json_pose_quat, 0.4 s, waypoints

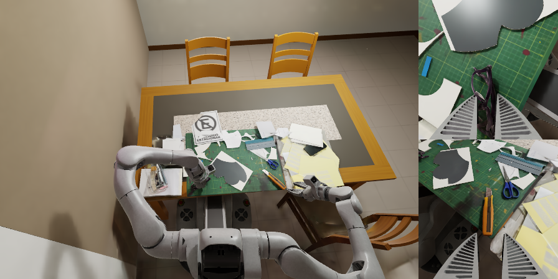R 358 -434 76, 43 39 -81, 67 -74 0, 47. L 400 85 23, 17 -4 -98, -85 -51 -12, 32. Camera -114 38 1359, 52 0 -85, 0 -100 0
{"right": {"position": [0.358, -0.434, 0.076], "rotation": [0.108, -0.889, -0.343, -0.285], "gripper": 0.047}, "left": {"position": [0.400, 0.085, 0.023], "rotation": [0.023, -0.864, 0.495, -0.084], "gripper": 0.032}}

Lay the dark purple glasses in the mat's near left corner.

{"right": {"position": [0.357, -0.433, 0.075], "rotation": [0.108, -0.889, -0.343, -0.284]}, "left": {"position": [0.402, 0.086, 0.023], "rotation": [0.026, -0.863, 0.497, -0.083], "gripper": 0.024}}
